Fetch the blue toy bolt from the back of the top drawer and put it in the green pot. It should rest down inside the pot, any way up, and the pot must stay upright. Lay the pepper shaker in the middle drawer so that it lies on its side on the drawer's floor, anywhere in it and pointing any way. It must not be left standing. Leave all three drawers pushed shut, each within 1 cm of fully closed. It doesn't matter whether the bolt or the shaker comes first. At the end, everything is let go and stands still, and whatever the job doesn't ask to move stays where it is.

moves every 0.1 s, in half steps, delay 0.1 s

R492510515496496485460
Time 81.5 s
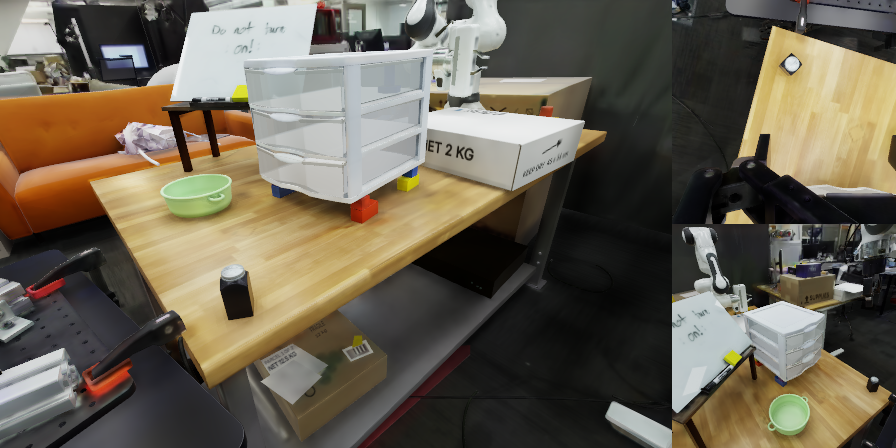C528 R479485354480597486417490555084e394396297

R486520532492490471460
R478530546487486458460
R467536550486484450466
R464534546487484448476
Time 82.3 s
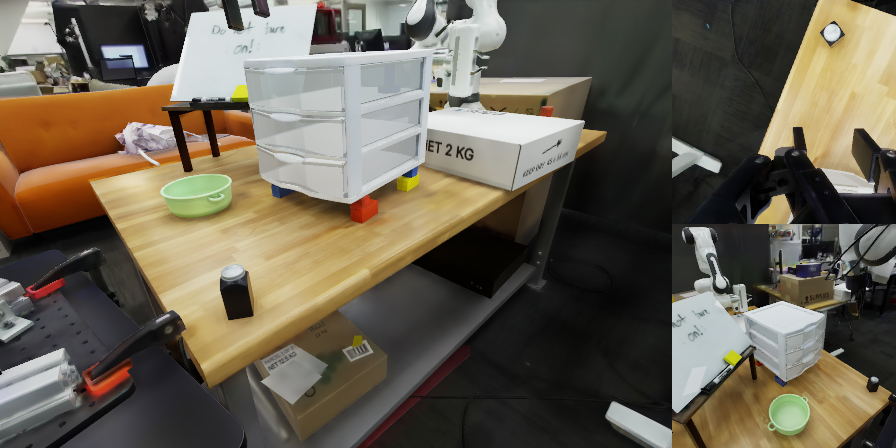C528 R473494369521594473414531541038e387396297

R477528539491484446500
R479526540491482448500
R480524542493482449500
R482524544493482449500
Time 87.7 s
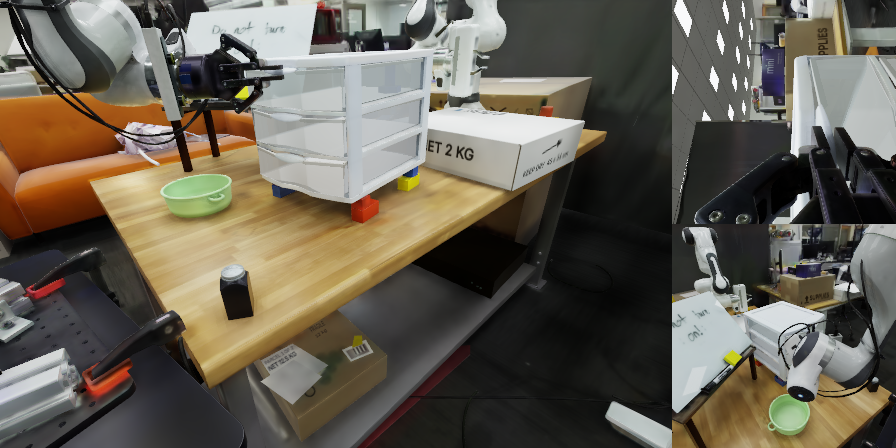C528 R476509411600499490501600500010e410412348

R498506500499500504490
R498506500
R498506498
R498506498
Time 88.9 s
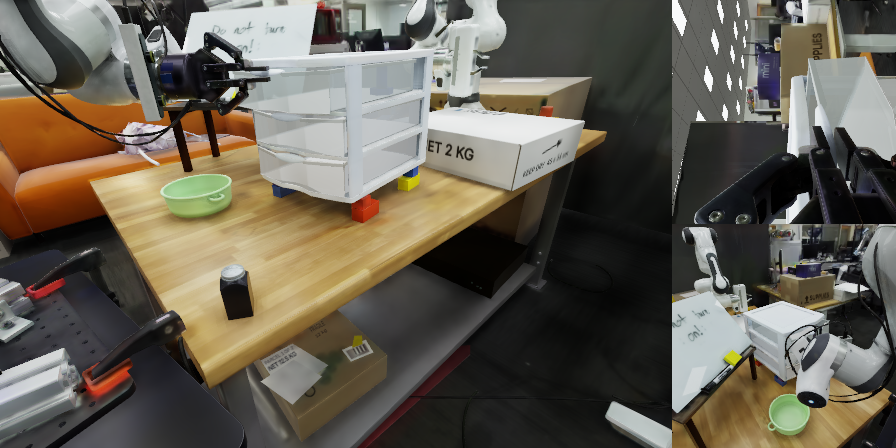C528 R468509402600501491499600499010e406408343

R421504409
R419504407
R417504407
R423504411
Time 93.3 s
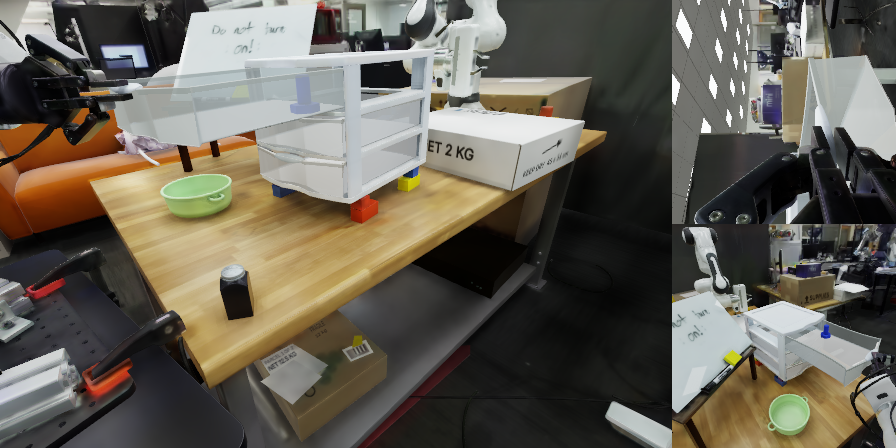C528 R433509361600500490500600500010e384399325

R477498493502500500528
R456494484504502502518
R447480487515508508509
R447462491525514511500
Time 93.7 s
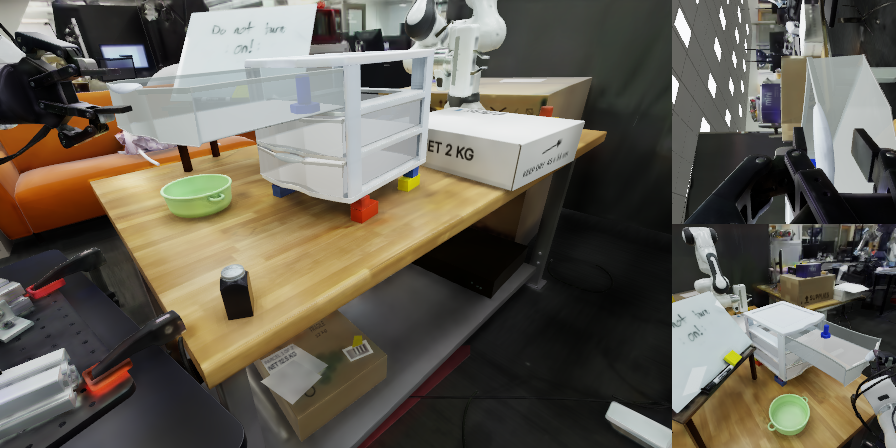C528 R430509361599502490499600501038e383399322

R458440501534520515500
R469426508542524520500
R482426512544526522500
R494428513545526524500
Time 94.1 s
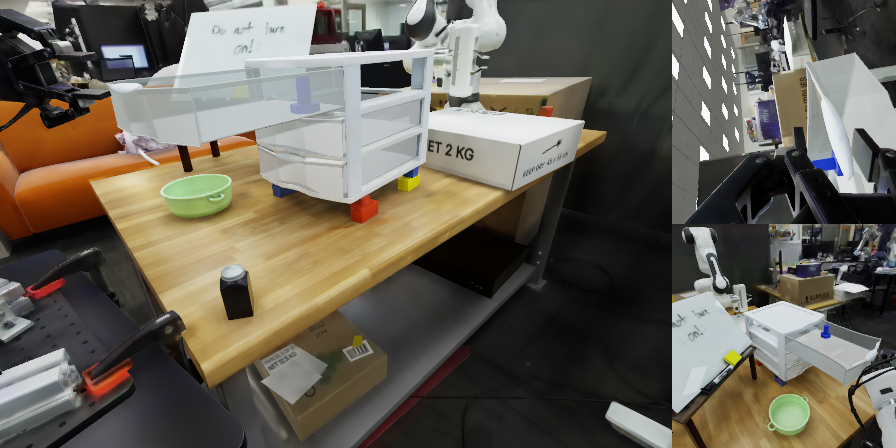C528 R425502363598512481492598520038e380398310

R510442515545524526500
R522454517545522528500
R538470519545522528500
R550482521543520528500
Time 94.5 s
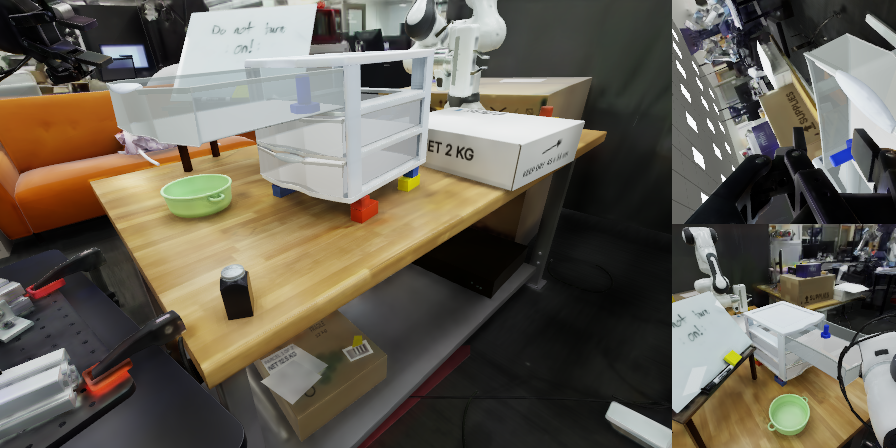C528 R428495368593528477484588544038e377398295

R563494524543520530500
R571502527545520528500
R577506530545518526500
R580504535547518524500
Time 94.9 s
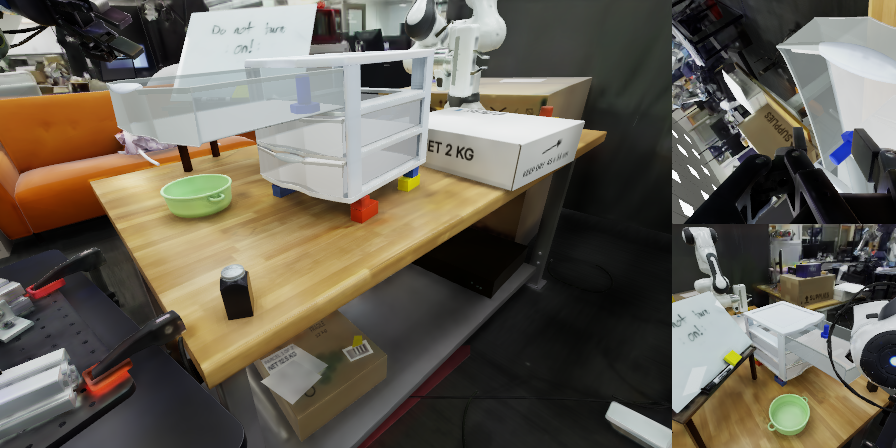C528 R438495374585547477477573564038e377399287

R582504537548516522500
R584504539548516522500
R584504539546516522500
R584504539546518522500
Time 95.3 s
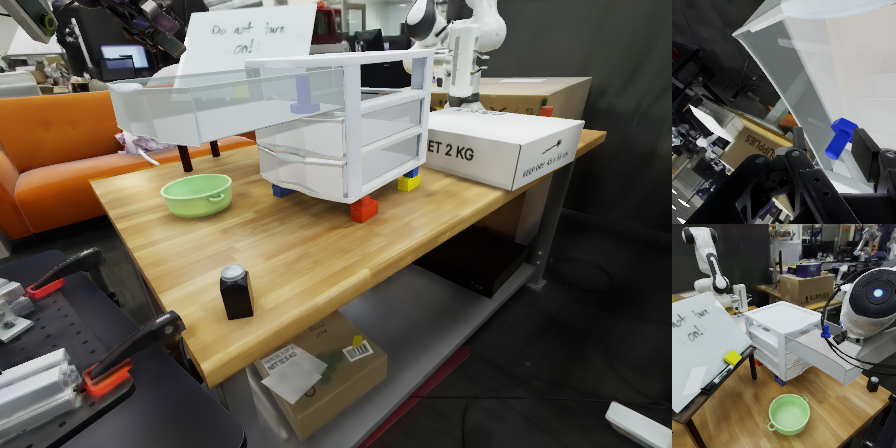C528 R450497380576563485473552581038e377399286

R583506541546518520500
R583506541546518520500
R559508530532514514500
R553510529528514514500
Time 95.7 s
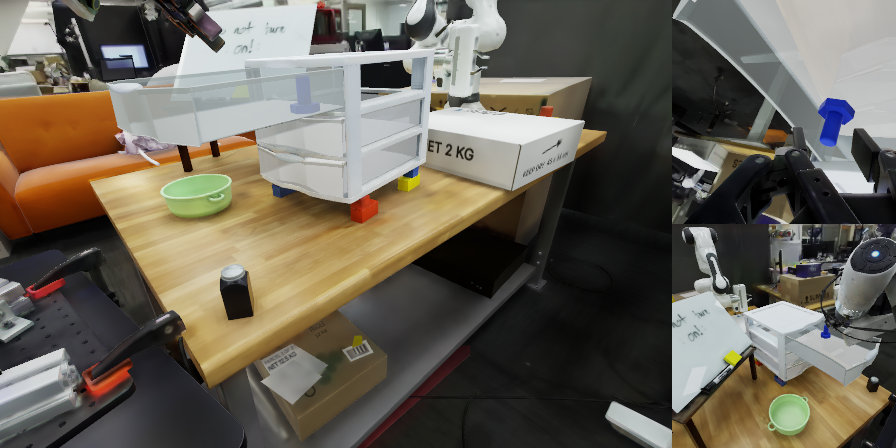C528 R461497385567574495475529593038e379399287

R548512530526512514500
R548512530526512514500
R540510521517510510500
R534510518515510508500
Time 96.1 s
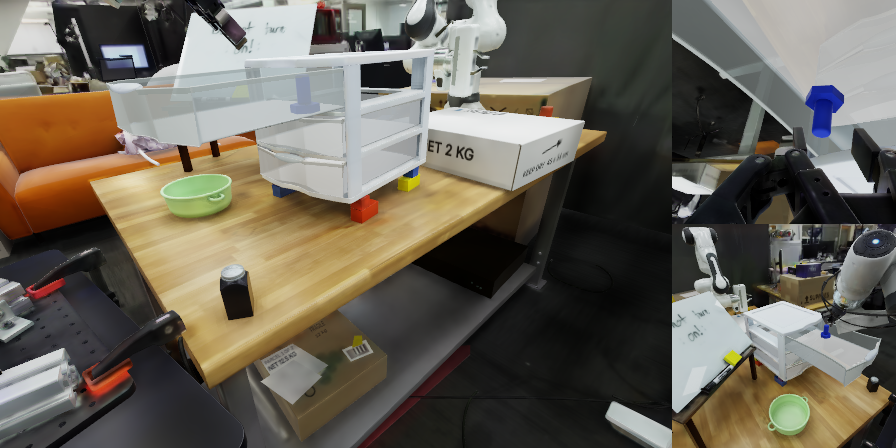C528 R468497389562578502478515596038e382398289

R528510518513508508500
R526510517513508508500
R526508514513508508500
R525508513511508507500
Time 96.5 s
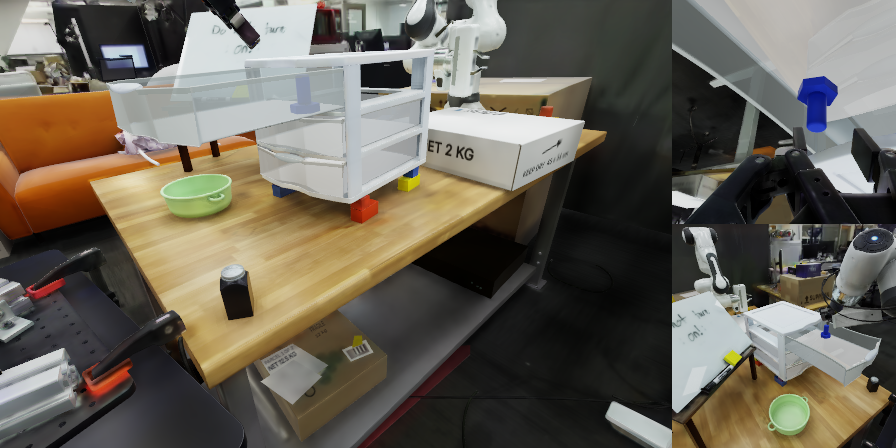C528 R471498392560580506480508598038e384397291

R523508513511508507500
R521510513511508507500
R519510512509506507500
R513510508507506507500
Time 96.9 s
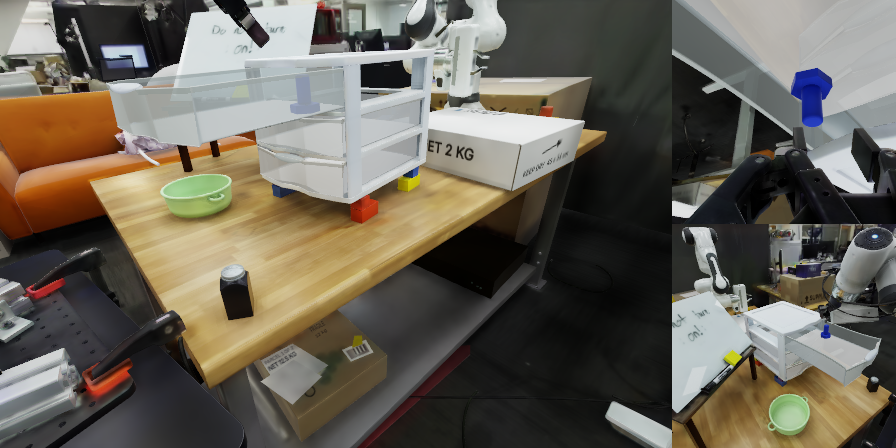C528 R474498393558581510481502598038e385397293

R507508505503506506500
R504508502501504504500
R502506502501504504500
R500508502
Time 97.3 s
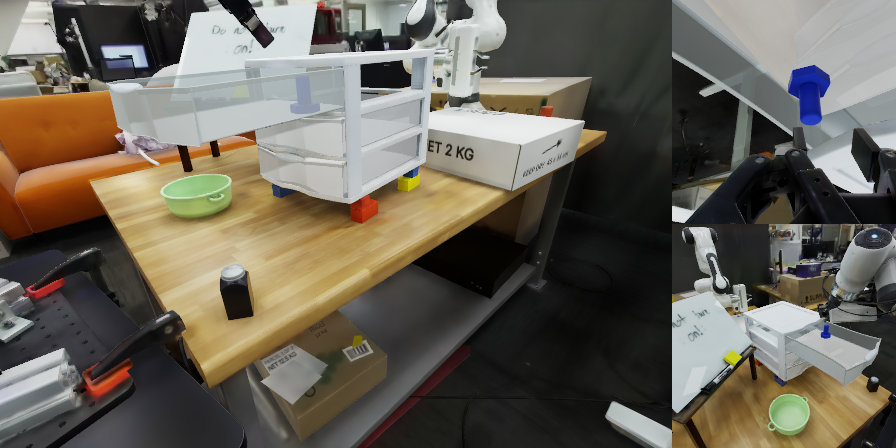C528 R475498393558581510481501598038e386397293

R500508502
R500506502
R500504502
hold
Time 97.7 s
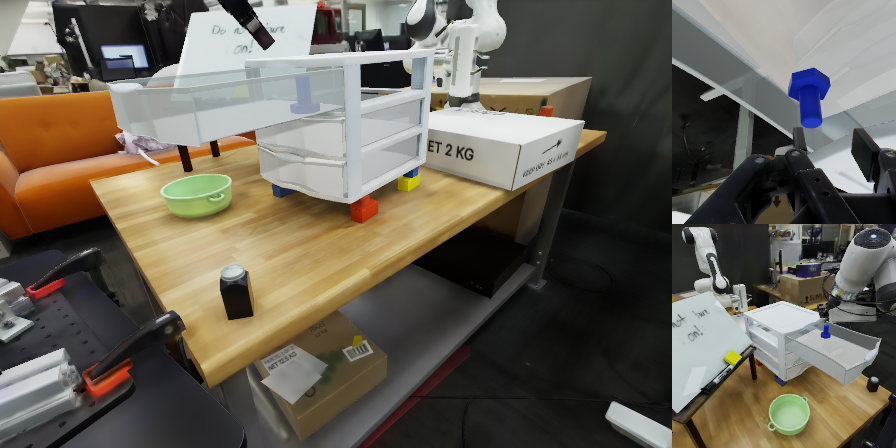C528 R475499393556582510483499599038e386397294

hold
hold
hold
hold
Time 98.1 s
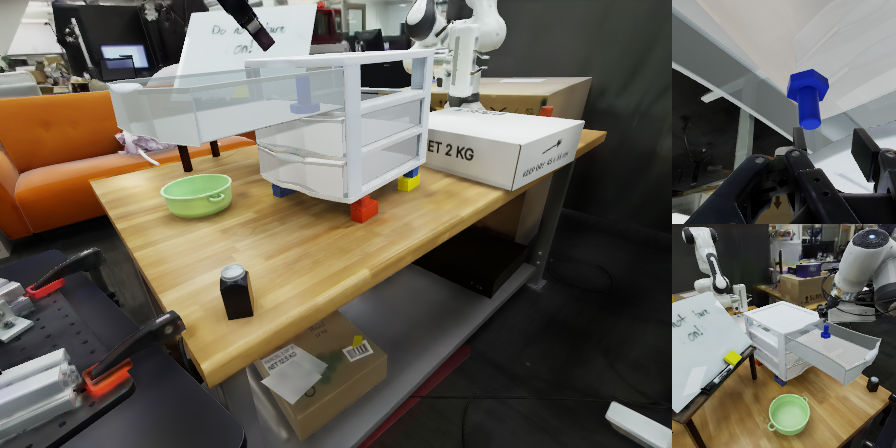C528 R475499394556582510483500599038e387397295

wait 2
R516518500
R530536502
R542552503
R548556506
R541548509
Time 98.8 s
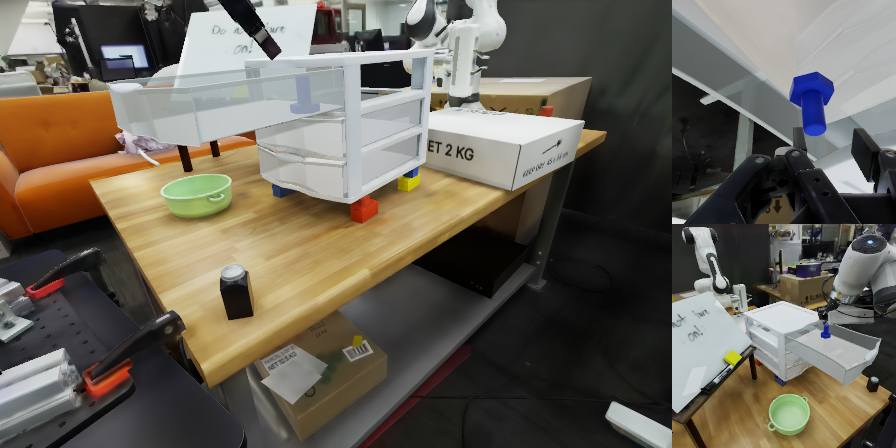C528 R479504393555583510483500599038e389396299

R537542511
R531534512
R527528510
R523522507
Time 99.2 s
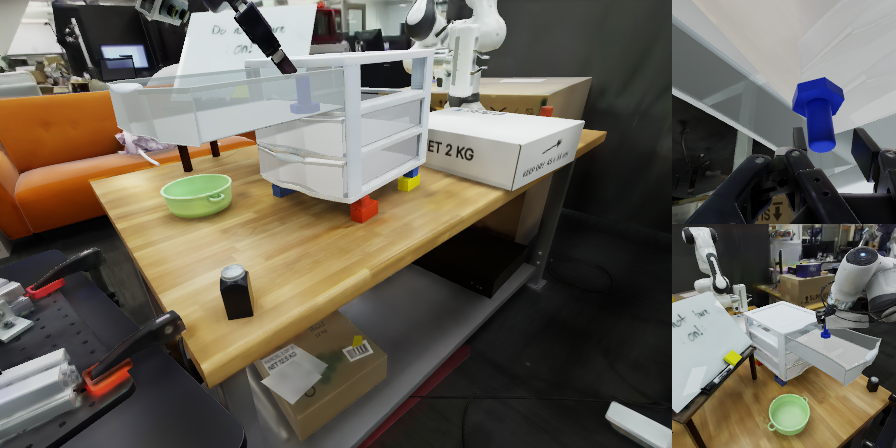C528 R483510394555583509483500599038e394396305

R519520507
R515512506
R514512504
R514514504
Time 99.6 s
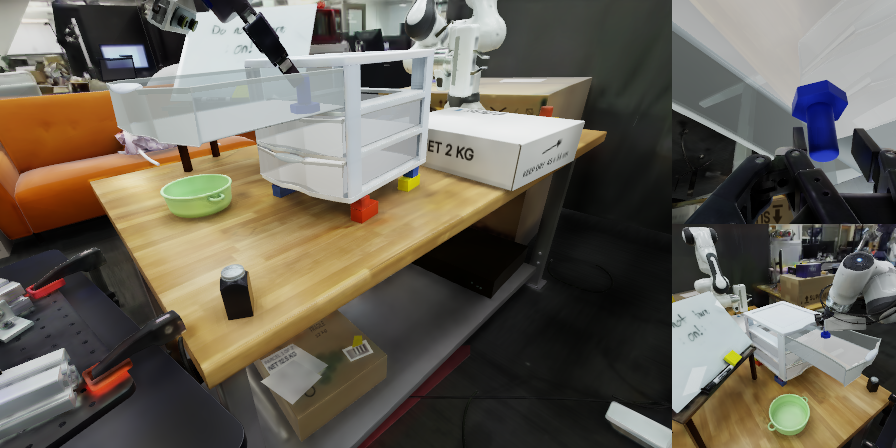C528 R485512395555583509483500599038e396396308

R516514504
R514512504
R512508504
R508504503
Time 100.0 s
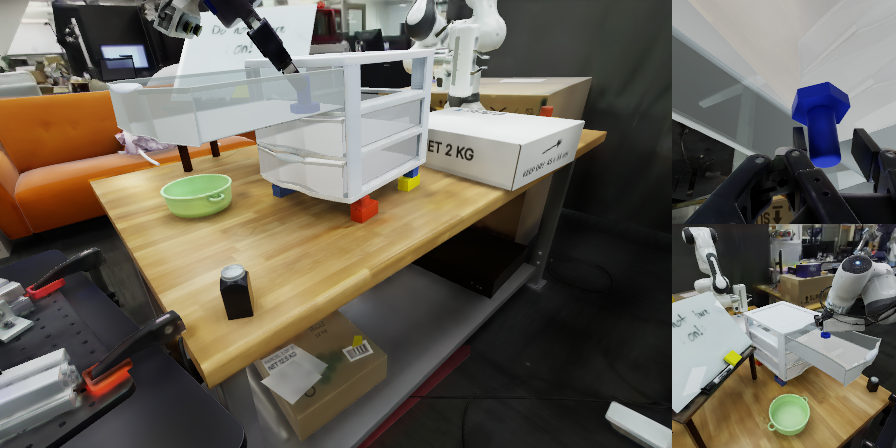C528 R486514395555583509483500599038e398396309

R506502501
R506500501
R504500499
R504500499
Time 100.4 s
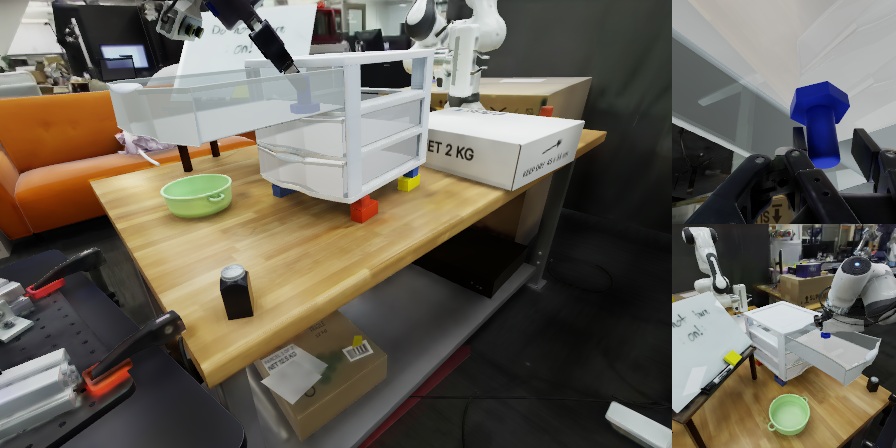C528 R486514395556582510483500599038e398396310

hold
hold
hold
hold
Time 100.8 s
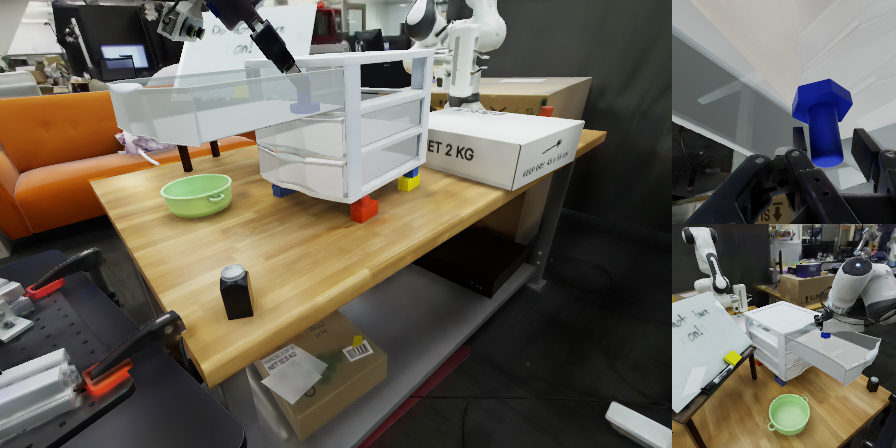C528 R487514395556582510483500599038e399397310

hold
R498500502500500500463
R498500502500500500463
R498500502500500500465
R498500502500500500475
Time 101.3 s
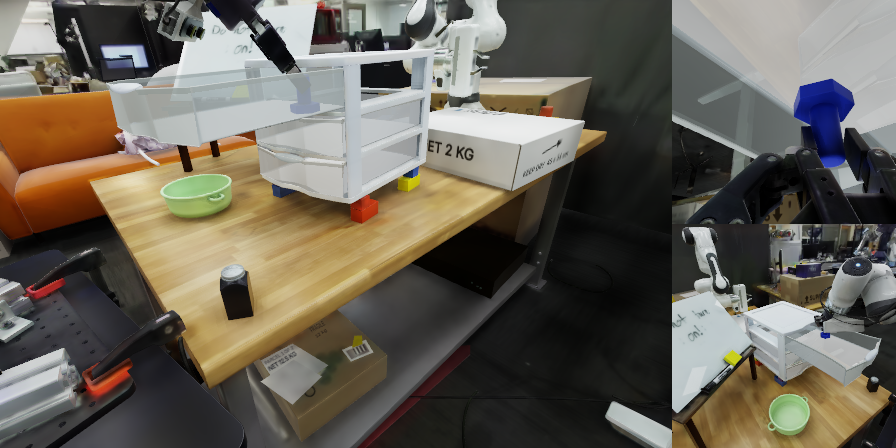C528 R487514395557582510483500599023e399397310

R498502500500500500478
R498500500500500500478
R498500500500500500478
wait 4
R481482491496500503490
R462464483493498507490
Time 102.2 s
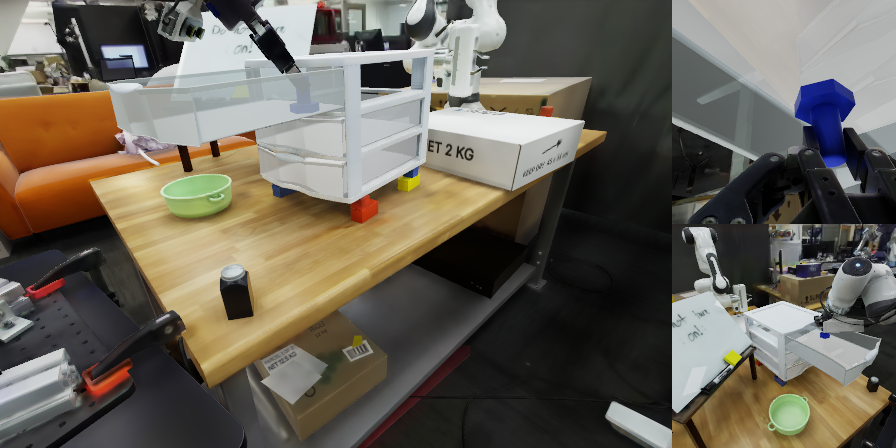C528 R487514396556582510483499599023e398396309

R440450468488496515490
R424440450483494520490
R411438436481492522490
R405444425481490524490
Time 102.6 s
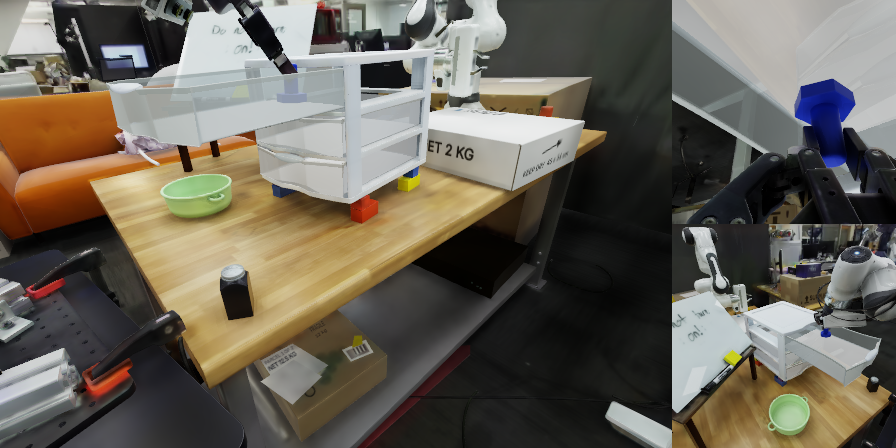C528 R480508394550586506482503598023e393396302

R401452421481490526490
R402460419482490528490
R402466417482488528490
R402470417482488528490
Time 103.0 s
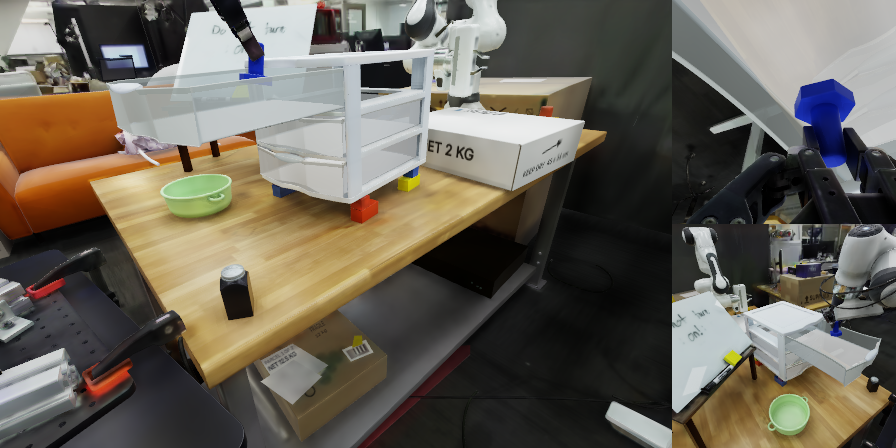C528 R468501385540592500478510597023e386397290

R402474417484488530490
R402474417484488530490
R402474419484488530490
R401474421484488530490
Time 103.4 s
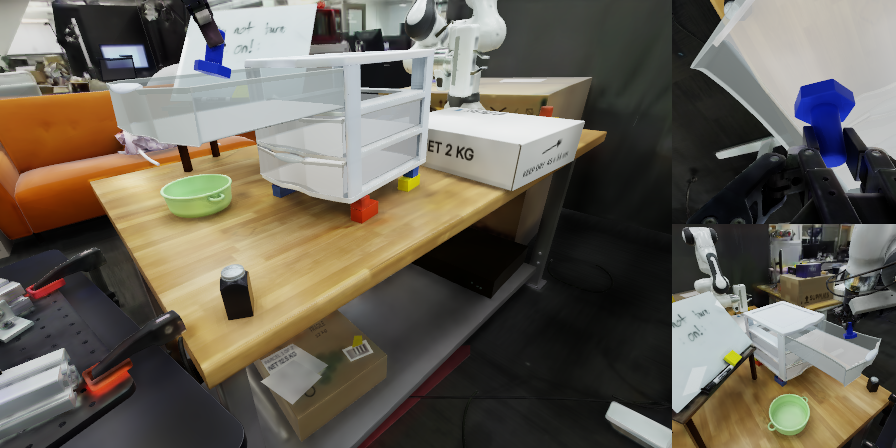C528 R457497375529595492473516595023e382400279

R401476423486486530490
R401476423486486532490
R403478425486486532490
R400494429487486535490
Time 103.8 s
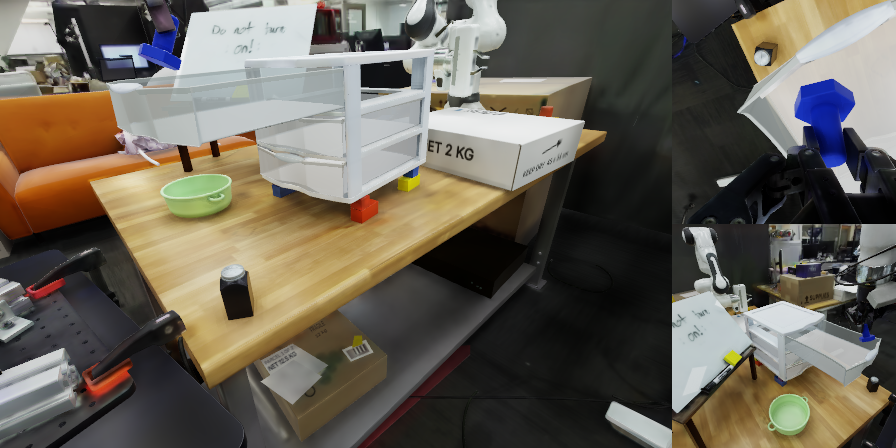C528 R446494365518597485467521592023e380404271

R398508430487486539490
R414516445491488535490
R423538456493488535490
R430556465493488537490
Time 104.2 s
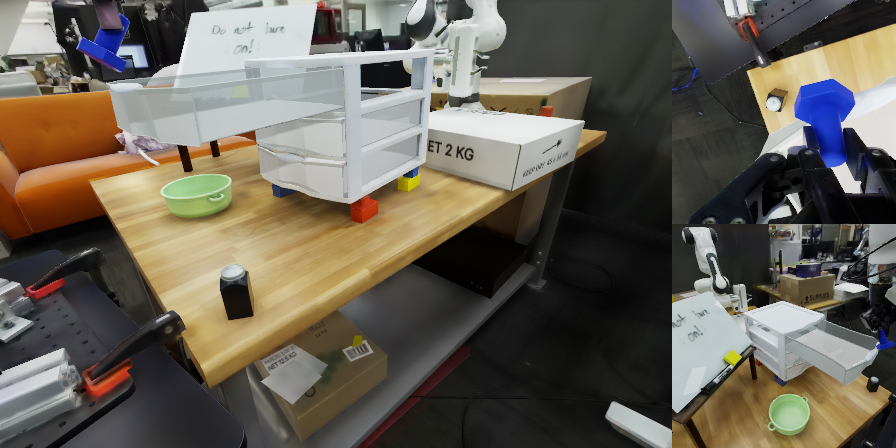C528 R436495358505598479460521589023e380406266

R431566469493488537490
R439566474495490536490
R450558483496490532490
R459548491498492528490
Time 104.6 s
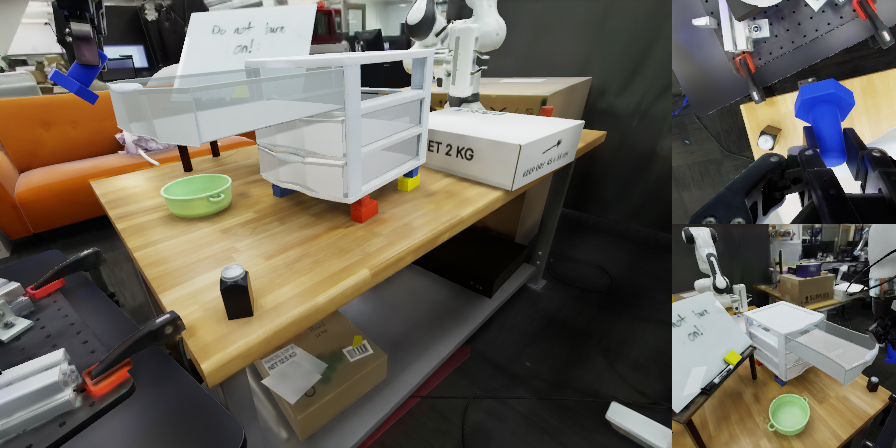C528 R429504353492596475454518587023e382405267

R466540498501494524490
R469534502501494520490
R471530504504494517490
R473526507504496515490
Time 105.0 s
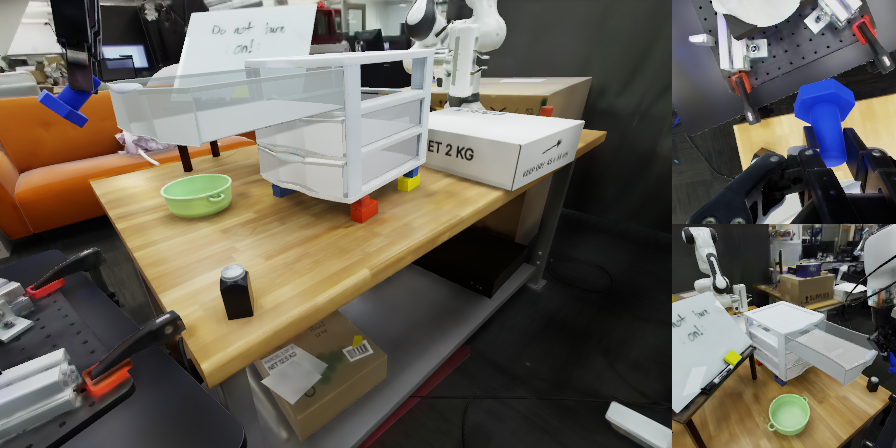C528 R427509352485595473451517586023e385404269

R473524507504496515490
R473524505504496515490
R475524505504496515490
R477518505504498513490
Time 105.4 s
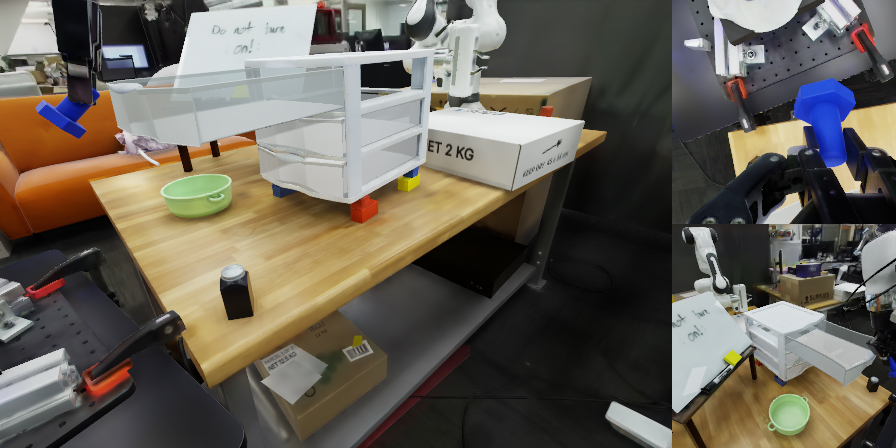C528 R426512351482594472450516585023e386403271

R479512507505498511490
R481506508505498509490
R483504508507498509490
R483504508507498509490
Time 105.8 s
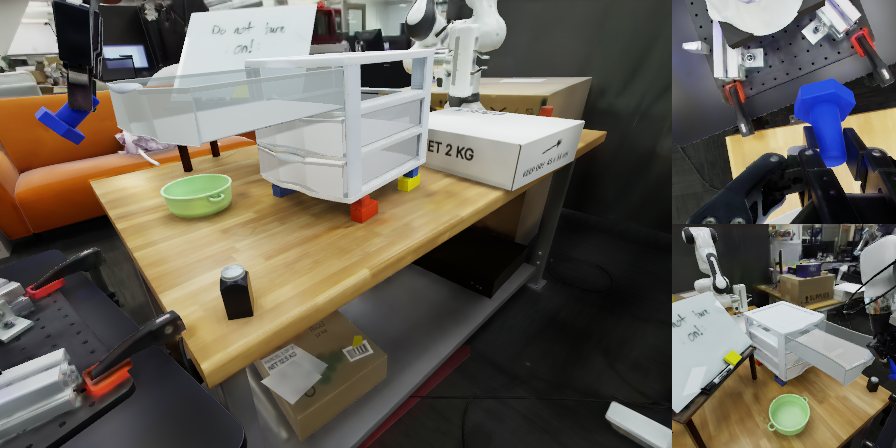C528 R425513351481594472449515585023e386402272

R483504508507498509490
R485504506505498507490
R492502503
R496502499
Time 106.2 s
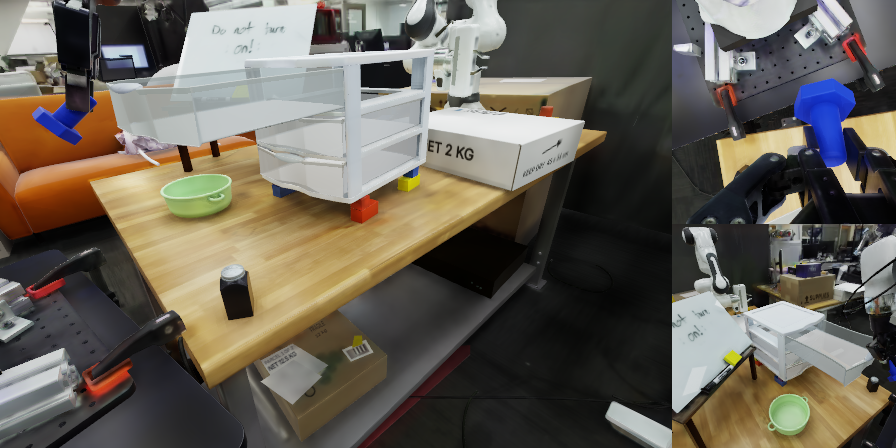C528 R423513352478594474448511585023e386402272

hold
hold
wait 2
R518498518507502495490
R534496537511502489490
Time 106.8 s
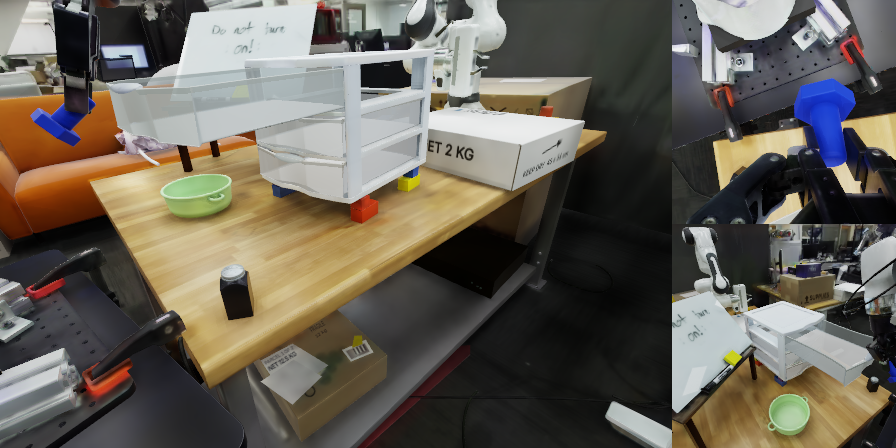C528 R423514353478594475448511585023e386402272

R548496553516502486490
R557494558516500484490
R566494565514500484490
R576494568510500483490
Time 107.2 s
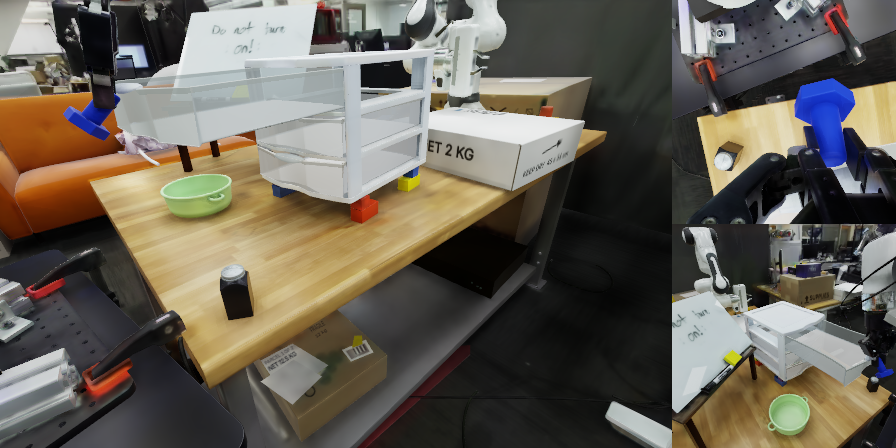C528 R428513361483598486449504586023e387402273

R573494562508498485490
R576494566506498485490
R582496571506498483490
R576496564504498484490
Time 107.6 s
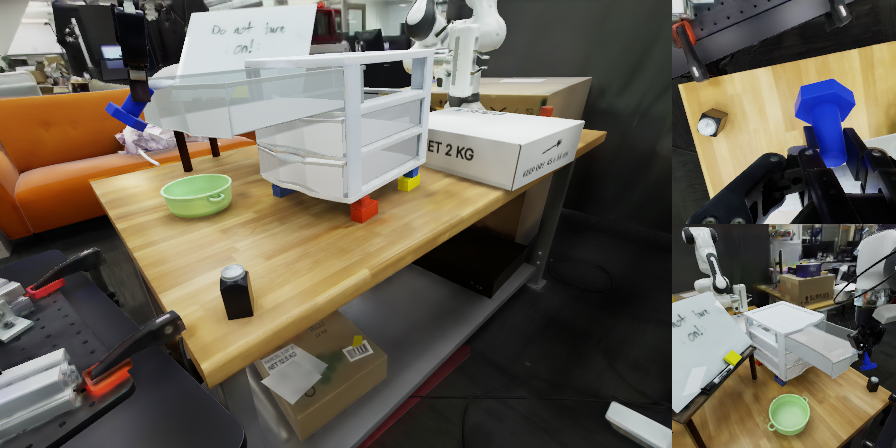C528 R436513371489599493450500587023e388400278

R580496567506498485490
R584496569506496485490
R579496563504496484490
R580500567504496484490
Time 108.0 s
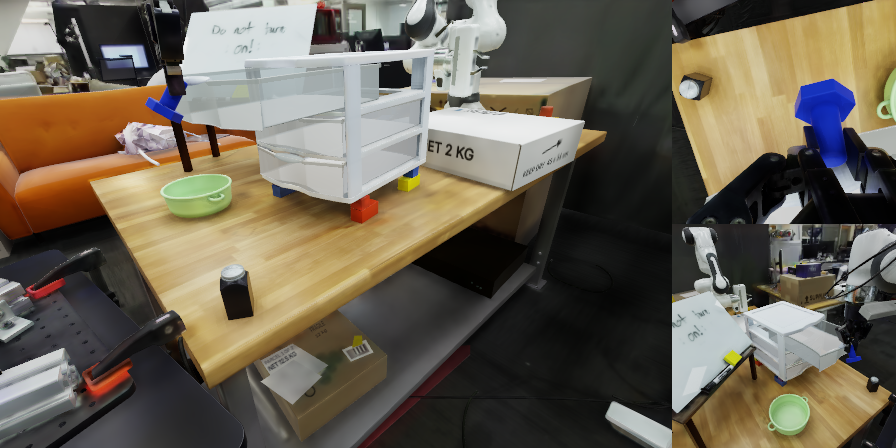C528 R444512380495600500451497587023e391398285

R581502573506498483490
R576504566506498485490
R578504571506496485490
R581504575506496485490
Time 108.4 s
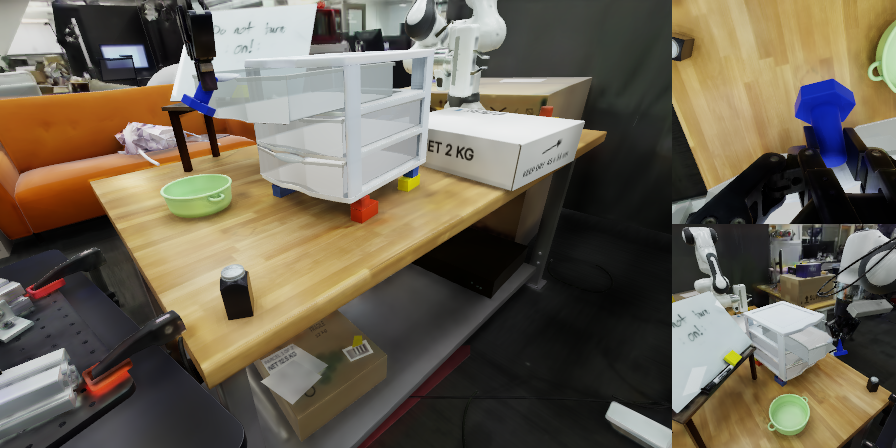C528 R453512389501600506451495587023e394397293

R574504570506496485490
R575506574506498485490
R575506578508498485490
R569506571506498487490
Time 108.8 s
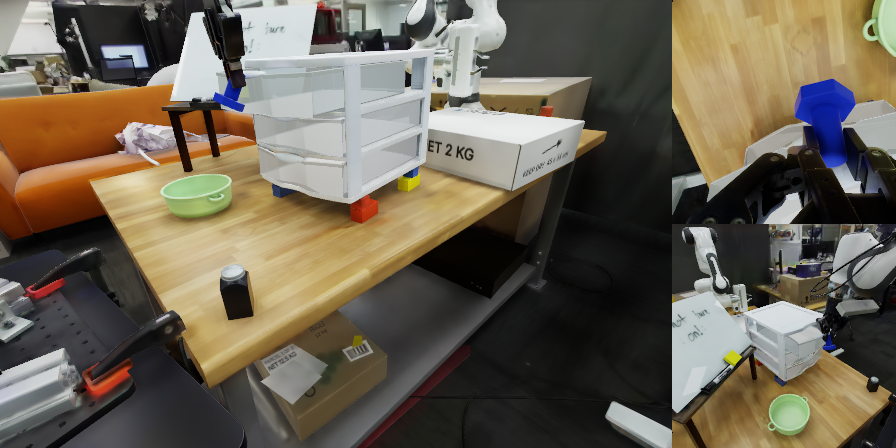C528 R461512398507599512451493587023e397396300

R564506569501496490490
R560506566499496494490
R549504559
R542504552
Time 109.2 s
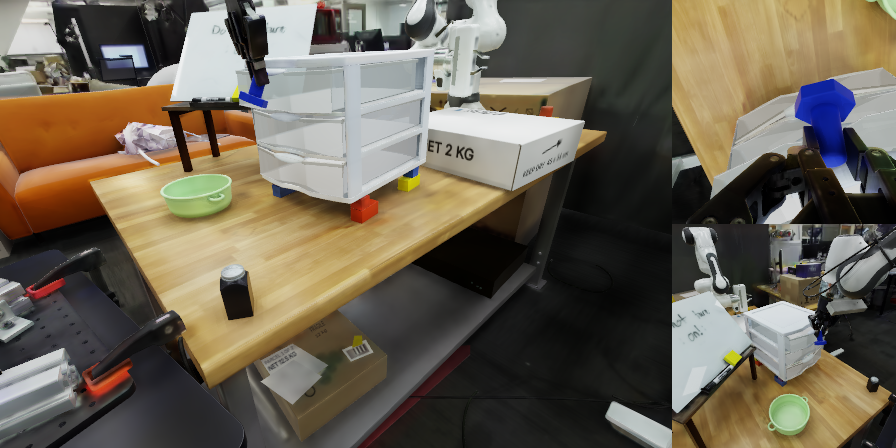C528 R469512405511598514450493586023e400397307

R529506540
R518504529
R487512508
R457518488496492498490
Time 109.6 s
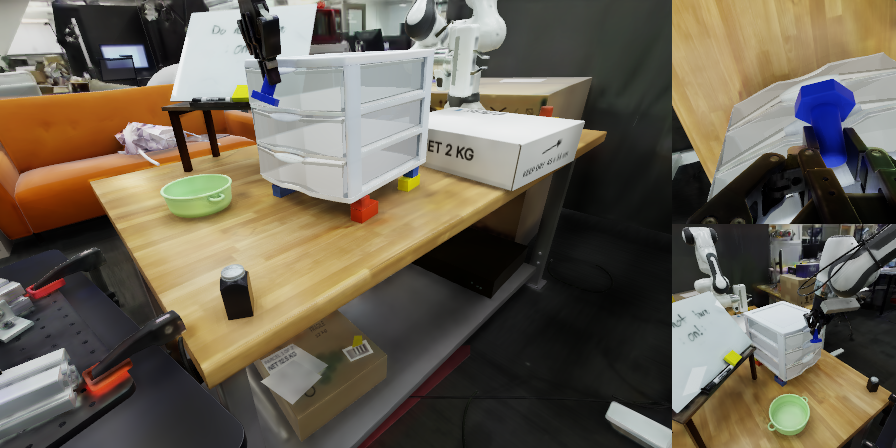C528 R471512408511598514450494586023e402397311

R453518488496492498490
R432528495497488496490
R421534504497486492490
R416538511495484489490
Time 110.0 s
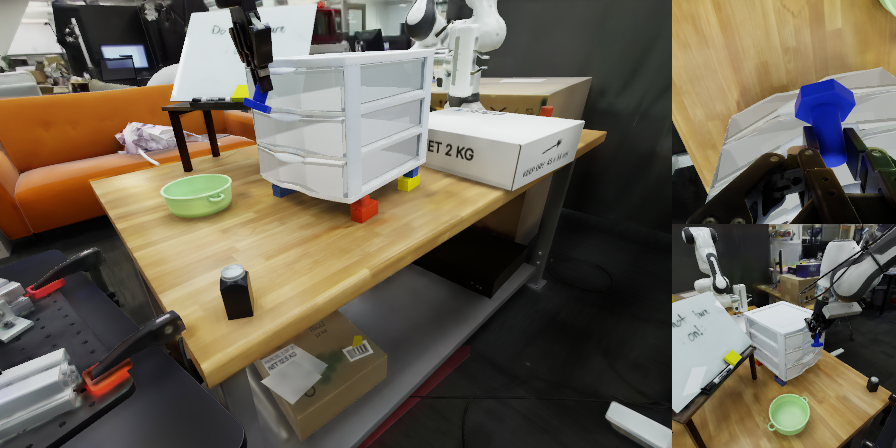C528 R465516407511598514447494584023e401397311

R411546517495484489490
R411548521495484489490
R412552525495484489490
R433542520495488491490
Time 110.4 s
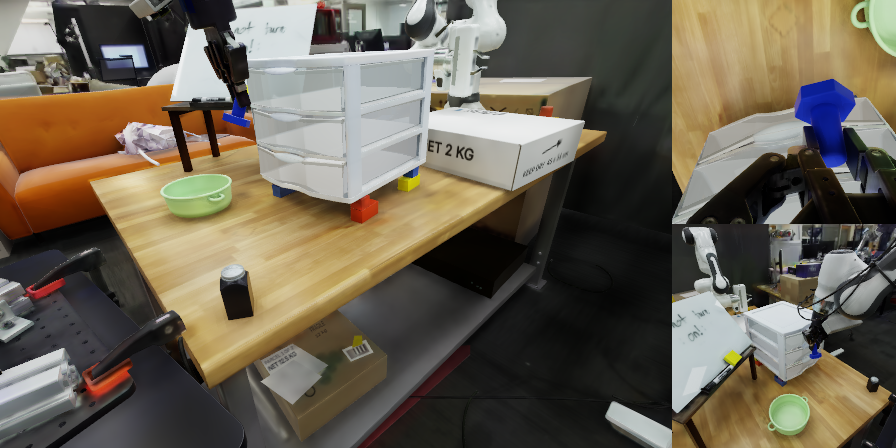C528 R453523409514598513440498580023e399397312

R436546526495486491490
R436550530495486489490
R427558535495484489490
R438548528495488491490
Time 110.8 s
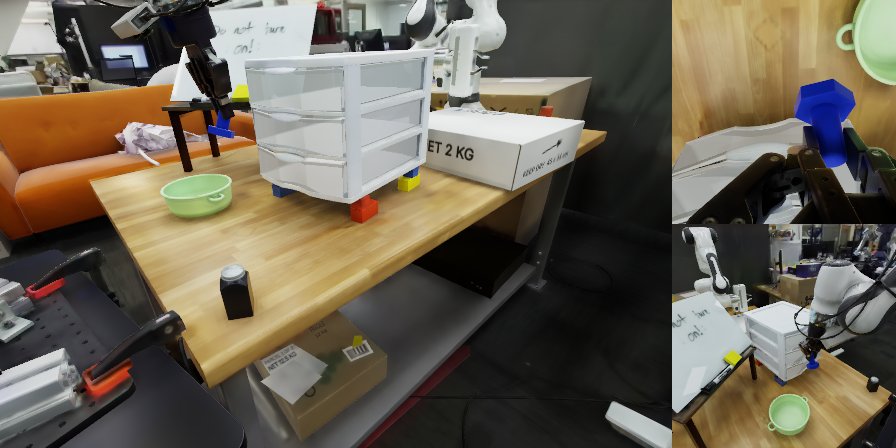C528 R444528413517598513435501576023e399397315

R435552532495486491490
R435552536495486489490
R428558543495484489490
R441548537495486491490
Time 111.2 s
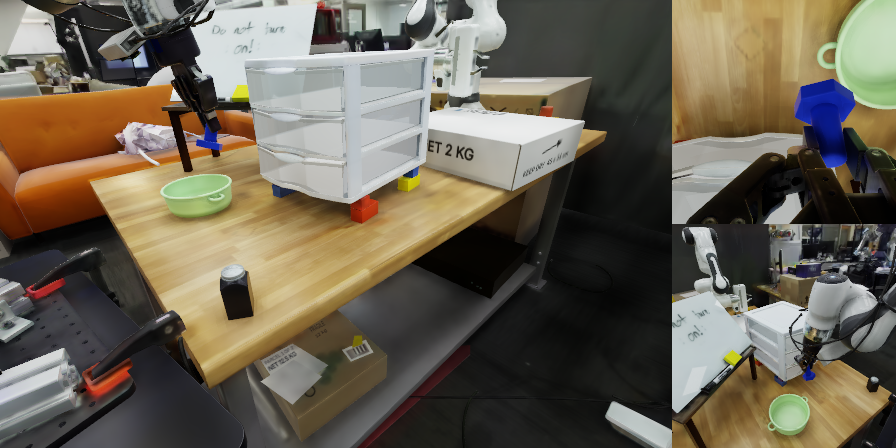C528 R436535416520597513430505571023e399398321

R440550541495486491490
R441552549495486491490
R438556555497484490490
R445550549497486492490
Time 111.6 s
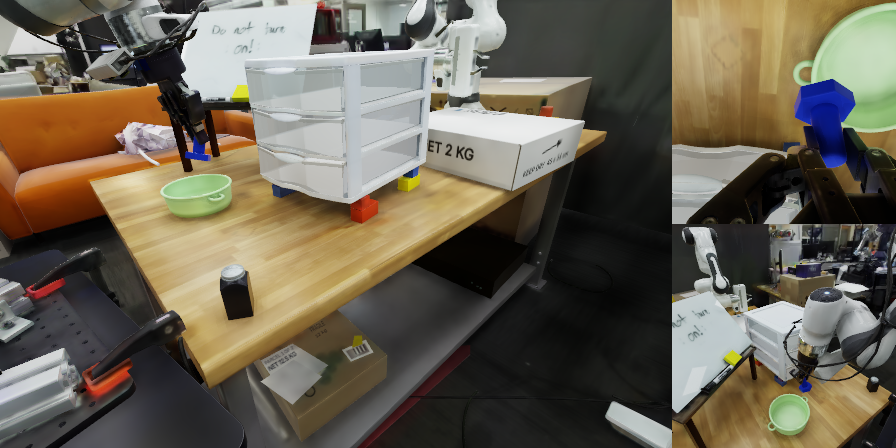C528 R427541420522597513425508566023e399400328

R450548546497488492490
R458542543497490494490
R462536542497490494490
R465532538499492494490
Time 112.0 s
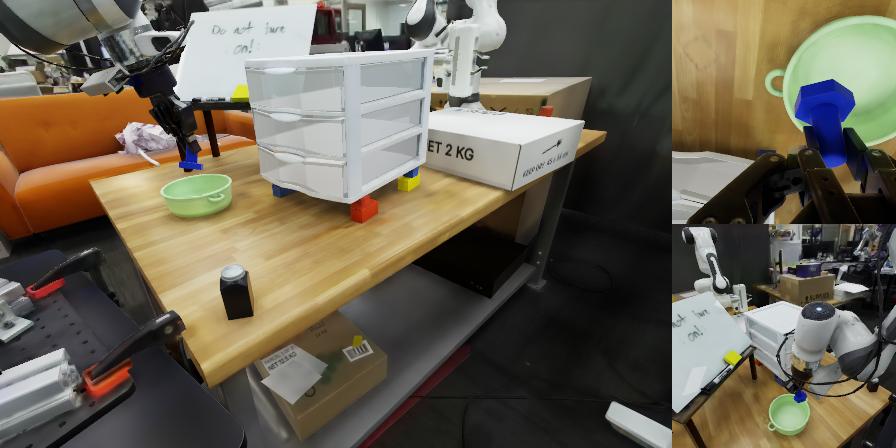C528 R421546424523597513422510562023e399403334

R469528534499492494490
R472526529499494494490
R475524525499494494490
R477522525499494494490
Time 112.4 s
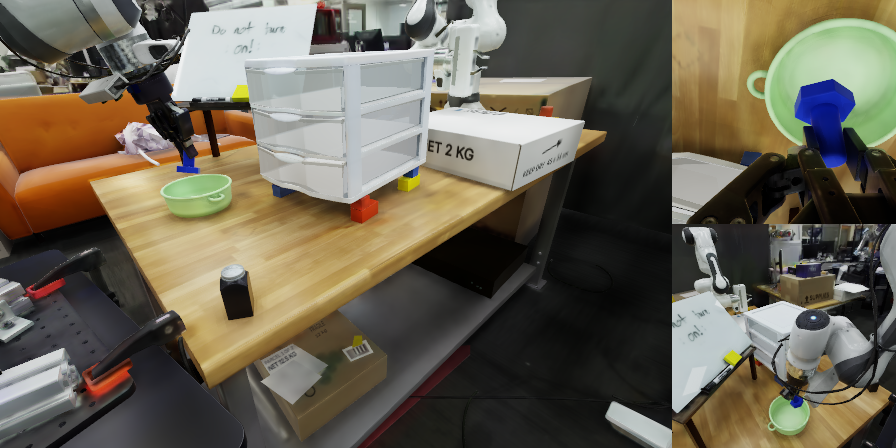C528 R418549426524596513420511560023e398404338

R477522523499494494490
R477520523499496494490
R481518522499496494490
R486514518
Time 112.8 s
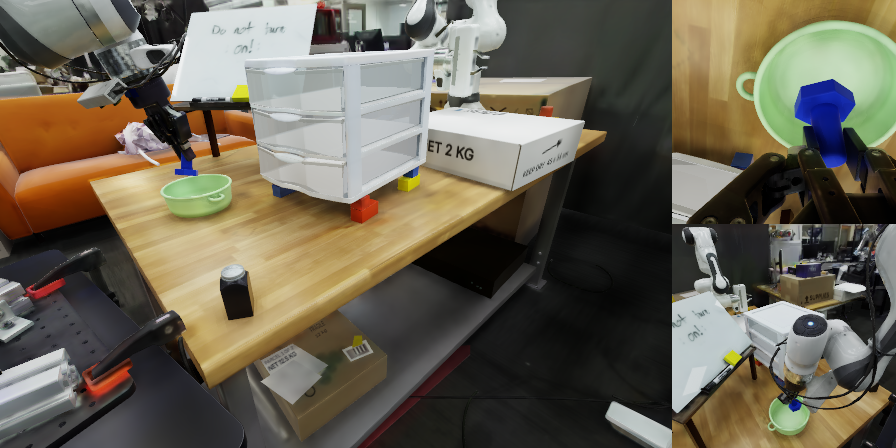C528 R416550428524596513420512558023e398405340

R490512515
R494510513
R494508511
R494508511
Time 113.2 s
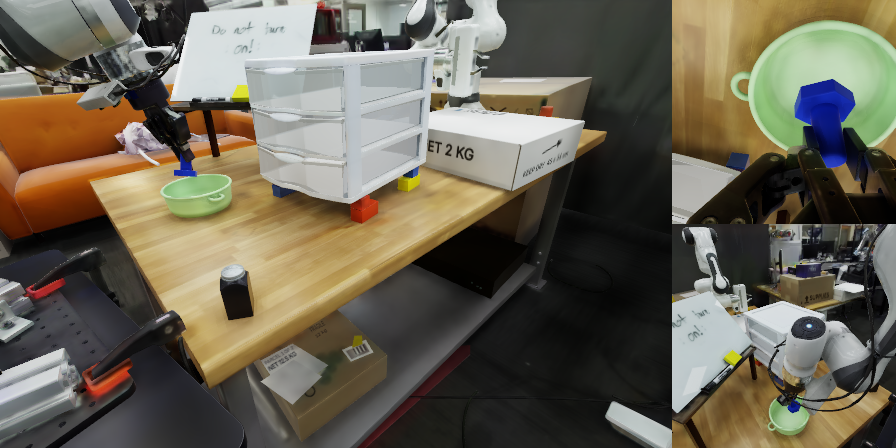C528 R415551429525596513419513558023e398406341

R495508509
R497506506
R500504502
hold
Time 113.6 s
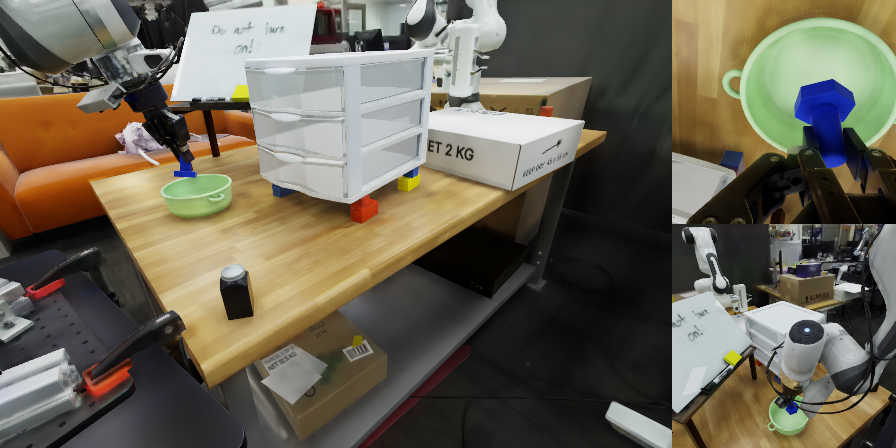C528 R414552430526596514419513557023e397406342

R504498497
R504496497
R502496496
R501496496
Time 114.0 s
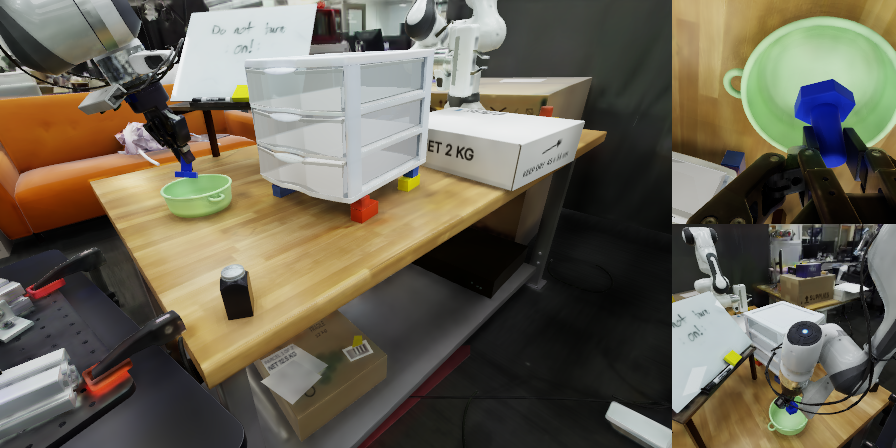C528 R415552430526596513419514557023e397407343

R500496498
R500496498
R500496498
R500496498
R502520500
R503542504
R503566506
R500584512
